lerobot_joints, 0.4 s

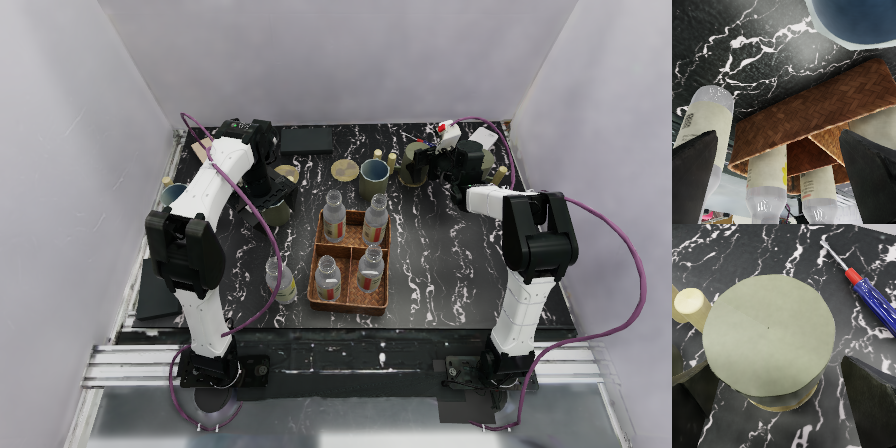R joints 6 119 70 29 -18 -4, 561 -201 91, 86 39 -31, 41 -91 -1, 90. L joints -14 112 106 -85 -1 -63, 332 199 144, -2 0 -100, 76 -65 -2, 90. Camera -98 44 853, 50 1 -86, 1 -100 -1
{"right_j1.pos": 6.2, "right_j2.pos": 118.8, "right_j3.pos": 70.2, "right_j4.pos": 29.5, "right_j5.pos": -18.2, "right_j6.pos": -4.2, "right_grip.pos": 99, "left_j1.pos": -13.5, "left_j2.pos": 111.8, "left_j3.pos": 105.6, "left_j4.pos": -84.9, "left_j5.pos": -0.8, "left_j6.pos": -62.7, "left_grip.pos": 99}

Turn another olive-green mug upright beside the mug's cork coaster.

{"right_j1.pos": 7.3, "right_j2.pos": 121.5, "right_j3.pos": 72.1, "right_j4.pos": 32.7, "right_j5.pos": -16.8, "right_j6.pos": -3.4, "right_grip.pos": 100, "left_j1.pos": -13.5, "left_j2.pos": 111.8, "left_j3.pos": 105.6, "left_j4.pos": -84.9, "left_j5.pos": -0.8, "left_j6.pos": -62.7, "left_grip.pos": 100}
